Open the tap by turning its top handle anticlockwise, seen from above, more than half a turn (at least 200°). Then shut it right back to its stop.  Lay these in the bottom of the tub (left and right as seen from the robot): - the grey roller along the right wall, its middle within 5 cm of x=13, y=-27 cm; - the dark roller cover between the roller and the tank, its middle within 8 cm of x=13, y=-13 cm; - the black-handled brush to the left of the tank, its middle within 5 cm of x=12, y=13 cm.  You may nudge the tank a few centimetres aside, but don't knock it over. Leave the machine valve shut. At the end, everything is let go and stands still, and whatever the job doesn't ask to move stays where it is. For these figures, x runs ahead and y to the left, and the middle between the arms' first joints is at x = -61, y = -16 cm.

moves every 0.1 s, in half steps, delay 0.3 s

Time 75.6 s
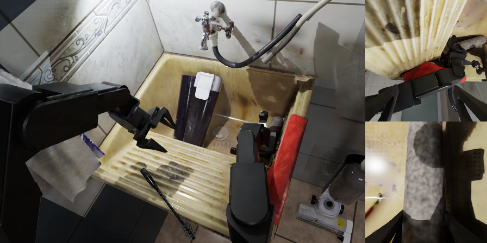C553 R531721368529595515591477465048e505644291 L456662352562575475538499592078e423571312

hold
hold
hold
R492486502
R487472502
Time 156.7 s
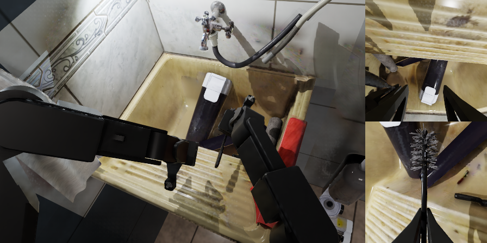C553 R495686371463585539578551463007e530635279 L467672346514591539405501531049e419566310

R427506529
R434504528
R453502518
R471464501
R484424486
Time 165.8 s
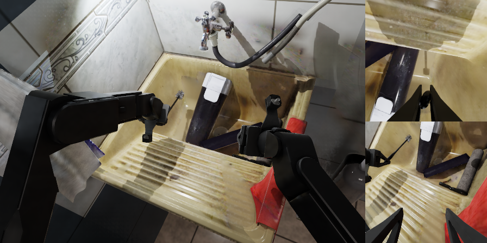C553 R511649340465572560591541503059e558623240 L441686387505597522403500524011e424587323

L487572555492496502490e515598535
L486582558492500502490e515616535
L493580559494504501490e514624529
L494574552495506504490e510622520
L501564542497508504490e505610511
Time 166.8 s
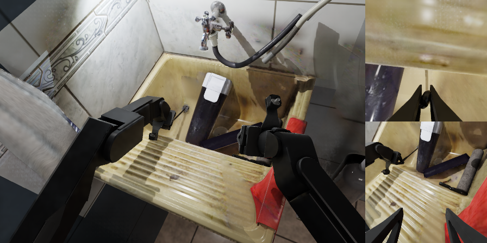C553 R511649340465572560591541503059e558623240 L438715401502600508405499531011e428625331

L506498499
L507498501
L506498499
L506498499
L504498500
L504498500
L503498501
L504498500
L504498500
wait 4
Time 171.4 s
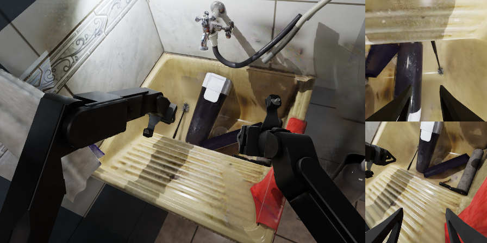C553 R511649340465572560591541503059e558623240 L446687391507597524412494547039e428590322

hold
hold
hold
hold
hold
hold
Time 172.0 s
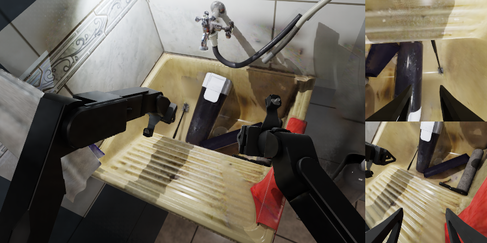C553 R511649340465572560591541503059e558623240 L447687391507597524412494547039e428590322

hold
hold
hold
hold
hold
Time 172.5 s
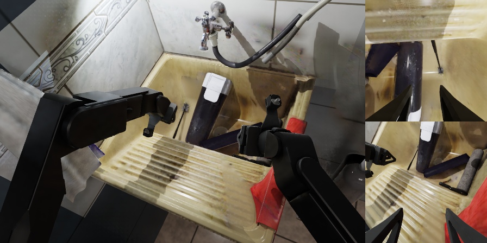C553 R511649340465572560591541503059e558623240 L447687391507597524412494547039e428590322

hold
hold
hold
hold
hold
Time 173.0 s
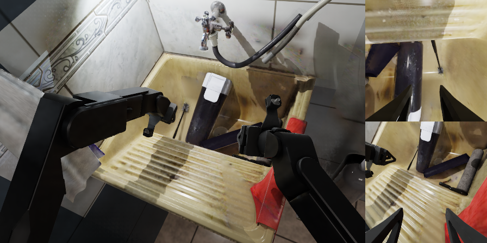C553 R511649340465572560591541503059e558623240 L447687391507597524412494547039e428590322

done
